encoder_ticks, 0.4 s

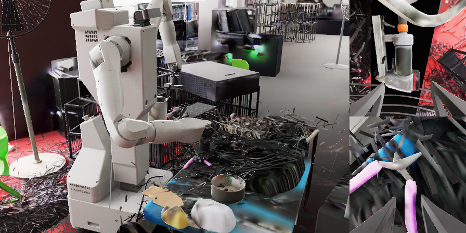R joints -37 -39 69 97 22 -4 69, 453 -40 533, -11 31 -94, 72 68 14, 38. L joints 9 126 -86 -124 -6 -13 12, 50 567 659, -3 -16 -99, -99 17 1, 66. Camera 889 -1653 1381, -33 88 -34, 94 35 0
1625,1601,2834,3153,2303,1997,2834,38,2148,3478,1070,641,1982,1905,2184,66

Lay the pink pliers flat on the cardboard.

1630,1603,2835,3151,2312,1998,2826,4,2148,3478,1070,641,1982,1905,2184,66
